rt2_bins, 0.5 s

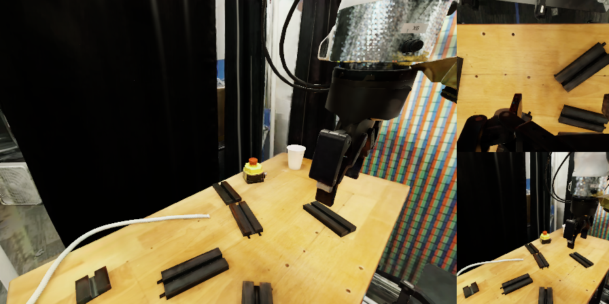R 300 163 284, 10 -4 -99, -11 99 -5, 82. Camera 180 429 440, 78 -51 -35, -56 -83 -4

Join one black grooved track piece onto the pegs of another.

0 158 122 109 129 129 168 0
